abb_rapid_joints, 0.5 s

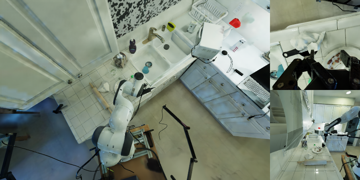R joints -7 5 -29 -125 4 129 -46, 446 -308 152, 0 1 -100, -13 99 1, 60. Camera 128 -179 1258, 29 -9 -95, -31 -95 0
MoveAbsJ [-6.5,5.3,-28.8,-124.9,4.4,129.0,-45.7], vmax, fine, tool0;
g_MoveTo 59.5;

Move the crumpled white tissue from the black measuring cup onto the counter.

MoveAbsJ [-8.6,11.6,-28.7,-120.7,8.6,130.5,-50.6], vmax, fine, tool0;
g_MoveTo 60.0;
